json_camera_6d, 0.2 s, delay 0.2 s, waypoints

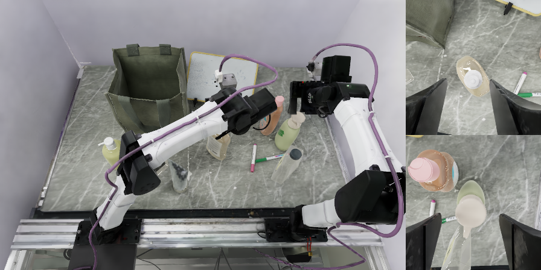R 332 -86 804, -3 -11 99, 100 0 3, 79. L 55 -46 759, -19 -27 94, 98 -15 15, 59. Camera 852, 4 -51 -86
{"right": {"position": [0.332, -0.086, 0.804], "rotation": [0.007, -0.994, -0.110, 1.000, 0.004, 0.028], "gripper": 0.079}, "left": {"position": [0.055, -0.046, 0.759], "rotation": [-0.099, -0.951, -0.294, 0.977, -0.149, 0.152], "gripper": 0.059}}

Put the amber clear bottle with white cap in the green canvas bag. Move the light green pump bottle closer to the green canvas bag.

{"right": {"position": [0.331, -0.059, 0.840], "rotation": [0.006, -0.995, -0.098, 1.000, 0.003, 0.026], "gripper": 0.078}, "left": {"position": [0.058, -0.033, 0.789], "rotation": [-0.143, -0.942, -0.303, 0.966, -0.199, 0.164], "gripper": 0.058}}
